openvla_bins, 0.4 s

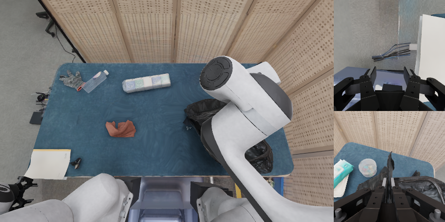R 306 -36 532, 66 11 75, 28 88 -38, 6. L -625 379 694, -1 43 90, 0 -90 43, 50. Camera 851, 0 -36 -93

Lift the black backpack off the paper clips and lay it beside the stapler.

141 162 140 121 131 128 0 128 128 128 128 128 128 151
